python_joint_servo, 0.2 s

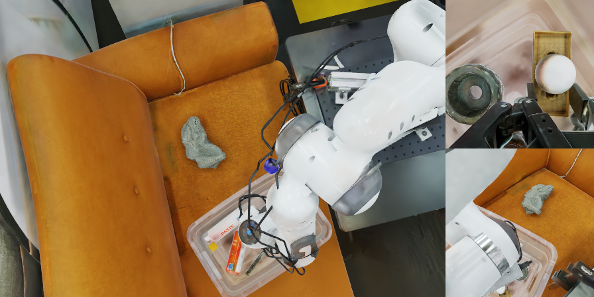R joints 26 78 8 -103 21 163 21, 318 270 37, -35 7 -93, 24 97 -1, 38. Camera 516 240 1499, -5 -20 -98, -97 24 0
arm.servo_j([0.460, 1.364, 0.141, -1.794, 0.365, 2.853, 0.365])
arm.gripper.move(0.038)

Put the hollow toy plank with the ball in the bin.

arm.servo_j([0.493, 1.359, 0.119, -1.794, 0.350, 2.840, 0.413])
arm.gripper.move(0.000)
